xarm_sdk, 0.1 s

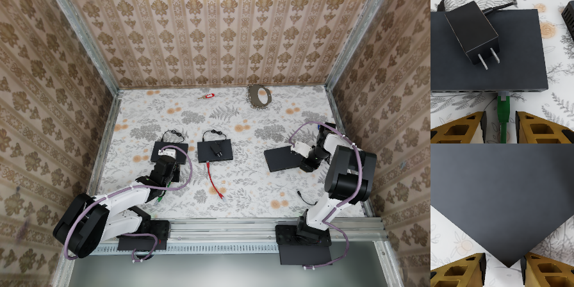R 296 -357 25, 9 12 -99, 86 -52 2, 30. L 258 220 45, 70 -4 -71, -5 -100 0, 24. Camera -161 -9 975, 50 5 -86, 4 -100 -3
right.set_servo_cartesian([295.5, -357.0, 24.7, 179.1, -8.9, 59.0])
right.set_gripper_position(273)
left.set_servo_cartesian([257.9, 220.1, 45.2, -180.0, -44.7, -3.1])
left.set_gripper_position(222)

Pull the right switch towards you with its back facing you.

right.set_servo_cartesian([295.3, -317.1, 32.7, 178.8, -10.9, 54.2])
right.set_gripper_position(275)
left.set_servo_cartesian([258.1, 220.0, 45.4, -180.1, -44.8, -3.0])
left.set_gripper_position(227)
